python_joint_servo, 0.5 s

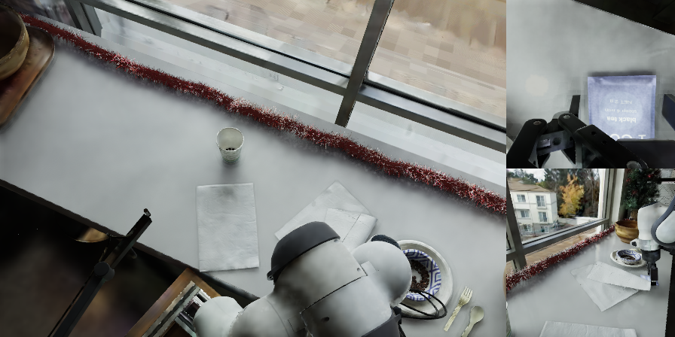R joints -22 13 -1 -154 -32 156 -26, 317 -154 9, -21 -14 -97, -56 83 0, 79. Camera -19 -36 1270, 36 27 -89, 63 -78 1
arm.servo_j([-0.388, 0.229, -0.022, -2.687, -0.559, 2.730, -0.454])
arm.gripper.move(0.079)

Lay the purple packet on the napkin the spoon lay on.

arm.servo_j([-0.388, 0.228, -0.022, -2.688, -0.559, 2.730, -0.454])
arm.gripper.move(0.036)
